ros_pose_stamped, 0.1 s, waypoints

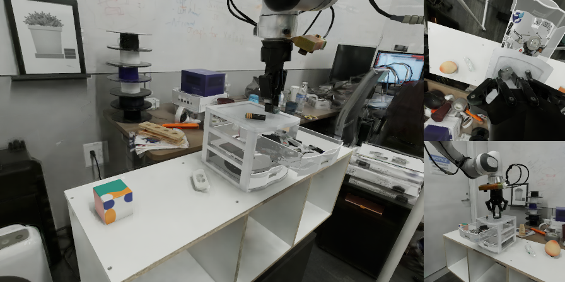R 683 -34 197, -7 -9 -99, -32 95 -6, 34. Camera 278 504 365, 70 -59 -40, -61 -79 9
pose: {position: {x: 0.6830, y: -0.0345, z: 0.1969}, orientation: {x: 0.161, y: -0.985, z: 0.038, w: 0.041}}
gripper: {position: 0.0338}

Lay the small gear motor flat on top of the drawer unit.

pose: {position: {x: 0.6891, y: -0.0313, z: 0.1905}, orientation: {x: 0.162, y: -0.985, z: 0.034, w: 0.041}}
gripper: {position: 0.0498}
